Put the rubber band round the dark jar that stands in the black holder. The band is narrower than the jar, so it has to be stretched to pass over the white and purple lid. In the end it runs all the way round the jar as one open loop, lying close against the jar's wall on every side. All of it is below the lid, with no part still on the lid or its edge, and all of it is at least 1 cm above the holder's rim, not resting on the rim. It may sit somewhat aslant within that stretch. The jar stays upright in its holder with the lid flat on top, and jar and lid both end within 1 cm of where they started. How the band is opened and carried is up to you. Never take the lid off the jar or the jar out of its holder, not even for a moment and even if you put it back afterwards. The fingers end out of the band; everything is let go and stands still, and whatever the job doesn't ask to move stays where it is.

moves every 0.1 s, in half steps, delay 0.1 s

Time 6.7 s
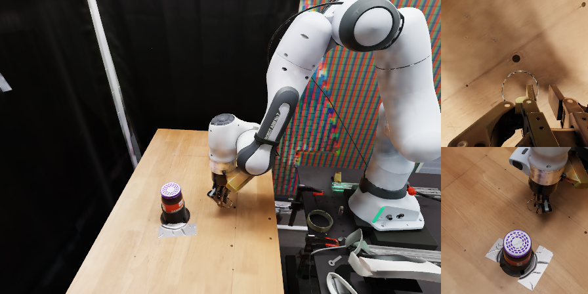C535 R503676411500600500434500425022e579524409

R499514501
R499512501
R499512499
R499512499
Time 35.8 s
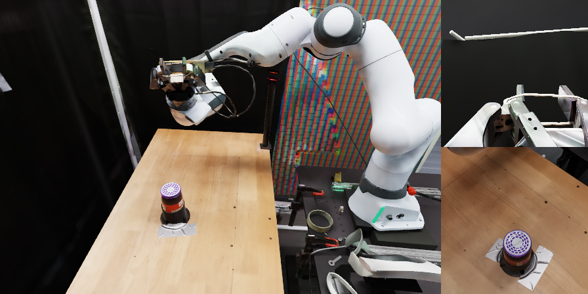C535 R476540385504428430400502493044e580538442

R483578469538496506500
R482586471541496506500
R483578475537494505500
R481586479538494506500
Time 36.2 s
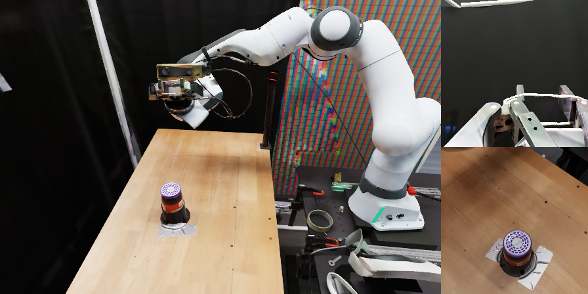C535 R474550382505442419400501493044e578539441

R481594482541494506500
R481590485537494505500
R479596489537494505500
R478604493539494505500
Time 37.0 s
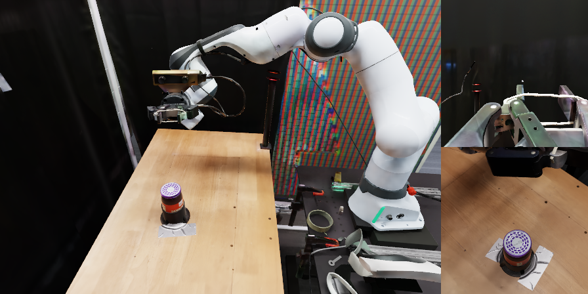C535 R471572382506476403400500494044e575540438

R477614507534494502500
R477618510534492502500
R477616510534492502500
R477620513534492502500
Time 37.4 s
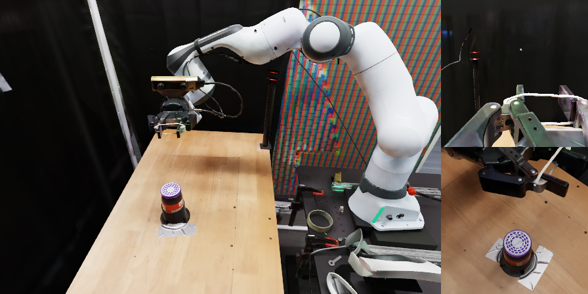C535 R469585384506494400400500494044e573541437

R476622516537492502500
R478620514534492502500
R479620519535492503500
R479624519537494502500
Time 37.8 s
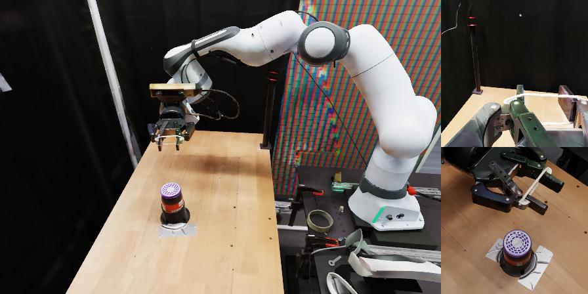C535 R467598388506512401400500494044e570544436

R482620519535494500500
R483622520535494500500
R483624523538492501500
R485620522535492500500
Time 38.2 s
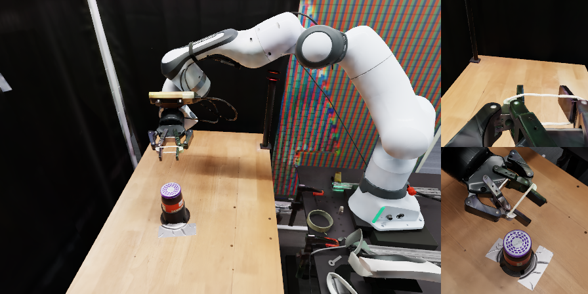C535 R465611394505529405400499495044e569545434

R485620525535492500500
R486622529537492499500
R487616528534492499500
R487616533537492499500
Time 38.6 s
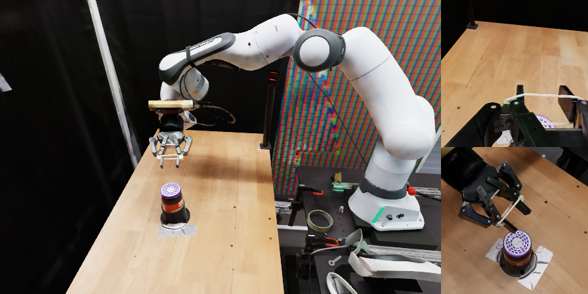C535 R463624400504546411400499494044e567546432

R485614535535492500500
R487608533534492499500
R490590519524492497500
R493582517521492497505
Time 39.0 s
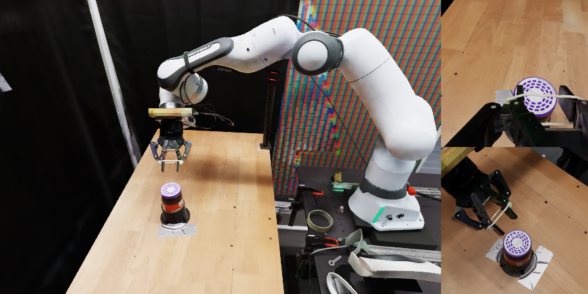C535 R461634407504561421400498494044e566547430

R494576514519492497505
R495574515519494497500
R495570510516494497500
R497566505513492496500
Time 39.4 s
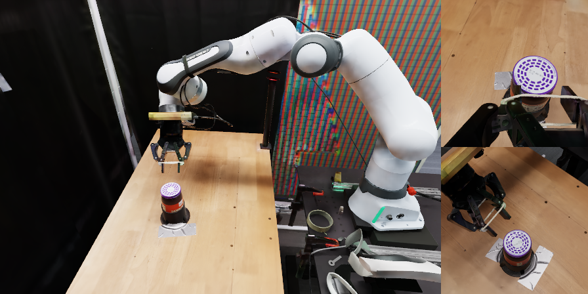C535 R460639411503567426400498494049e565547429

R499564501513492496500
R500562500513492496500
R499562499512492495500
R500562497512492495500
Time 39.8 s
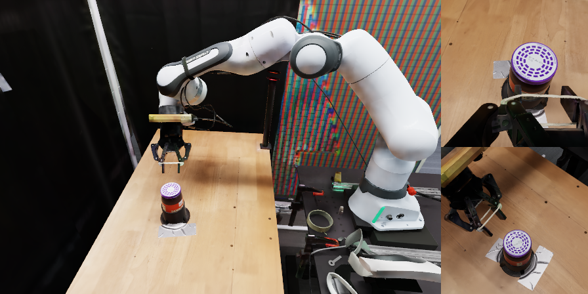C535 R460642414502571430400498494049e564547429

R500558494509492495500
R500554492506492495500
R501550489504492496500
R501548489504492496500
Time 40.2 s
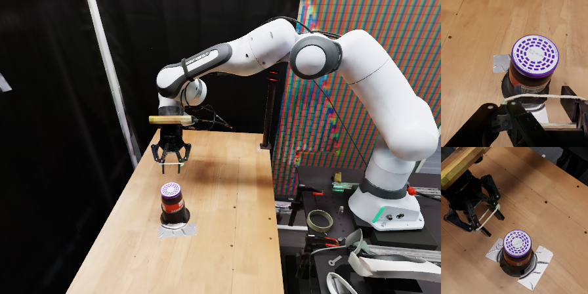C535 R460643415502573432400498494049e564548428

R502548487503492495500
R501548486503492495500
R501542486502494496500
R499532490
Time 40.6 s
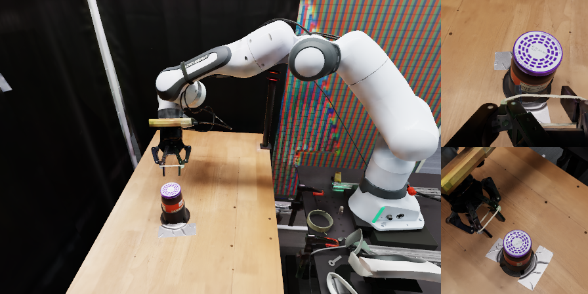C535 R460646414504574433400499492049e563549428

R497516497
R497502503
R498494504
R503492503
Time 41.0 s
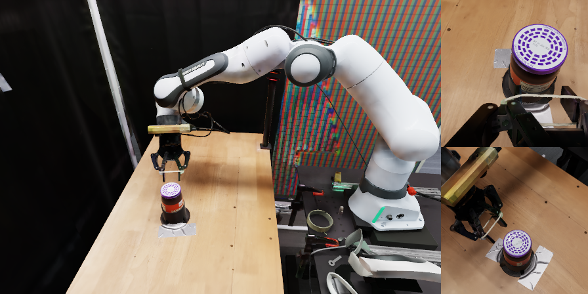C535 R459650413506574433400500491049e561552428

R506492500
R507494499
R507496499
R507496499
R507496499
R507496499
R507496499
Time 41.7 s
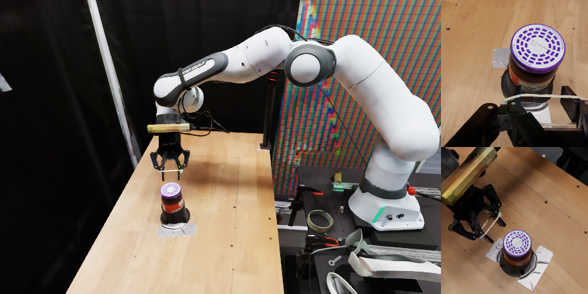C535 R459650414506574433400499491049e561552428

R504496499
R504496499
R504496499
R503498497
R503498497
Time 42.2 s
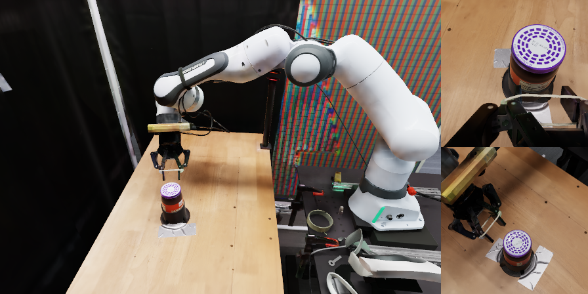C535 R459649414506574433400499491049e562552428

R503500497
hold
hold
hold
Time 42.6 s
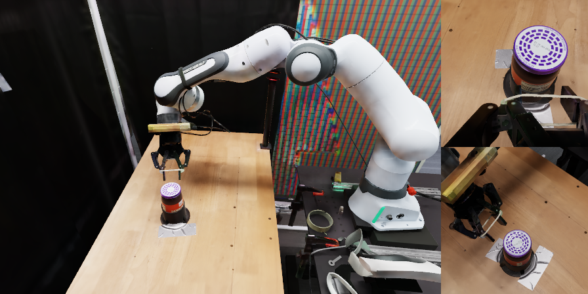C535 R460649414506574433400500490049e562551428

hold
hold
hold
R496510487497500500539
R499522474494500500539
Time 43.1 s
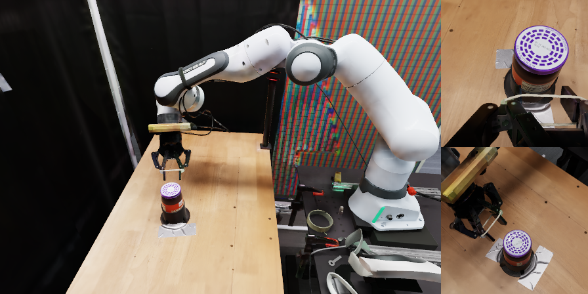C535 R460649413506574433400500490050e562551428

R499526463487502498537
R497528457483502499528
R494526457482502500518
R492524459480502502510
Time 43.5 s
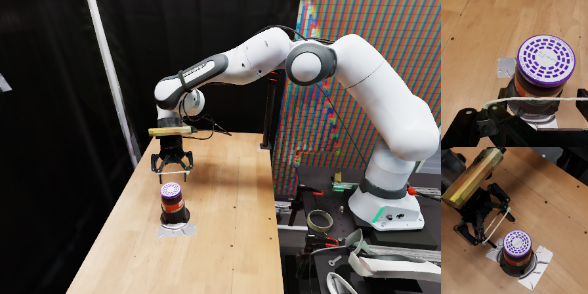C535 R462651408508571430400502490083e561552428

R492522459483500502500
R492520459487500504500
R490516471491500502500
R490516474
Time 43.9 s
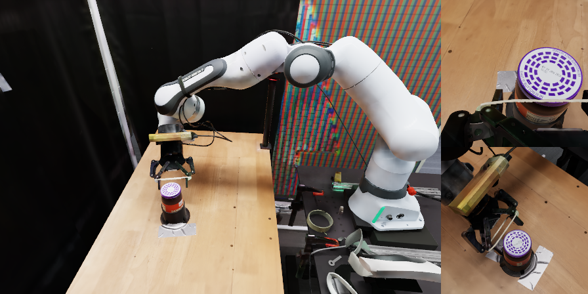C535 R462653402508566425400502490088e561554428

R489516475498502504500
R489518475
R490516480
R491514481507500505500
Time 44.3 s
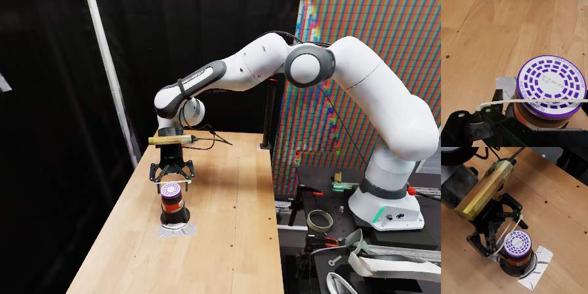C535 R463654399508565424400502491088e561553428

R491512481512500505500
R493510480518500505500
R497508479522500504500
R501506486521498503500
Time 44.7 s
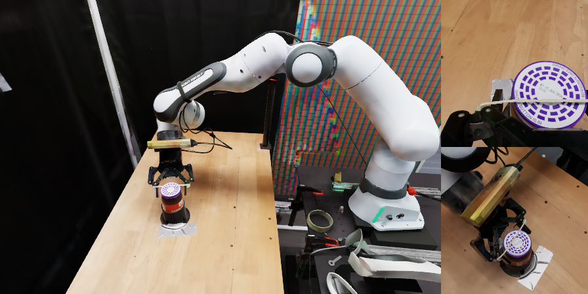C535 R461655396506567426400500491088e561552426

R503504495517500501500
R501504501510500499500
R501506504507500499500
R500508506506500497500
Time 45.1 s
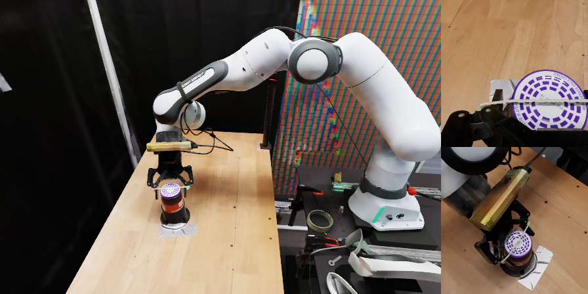C535 R462655394506571430400499491088e561549423

R500508503506500497500
R497506500
R497502497
hold
